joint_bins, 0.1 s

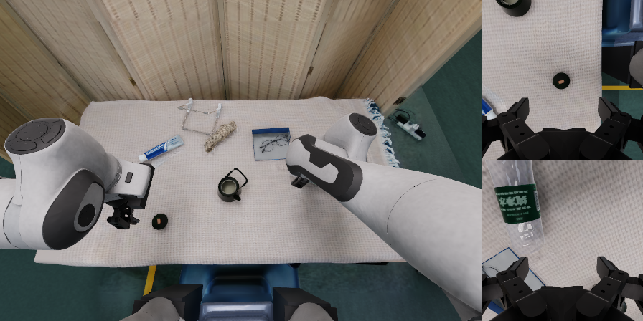R joints -3 4 4 -140 20 143 55, 483 -213 131, 1 22 -98, -91 42 9, 85. L joints -1 -40 1 -154 1 112 46, 323 255 289, -5 1 -100, -100 2 5, 85. Camera 196 -23 861, 41 2 -91, 3 -100 -1

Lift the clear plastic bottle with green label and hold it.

124 129 125 129 131 128 118 255 128 128 128 128 128 128 128 255
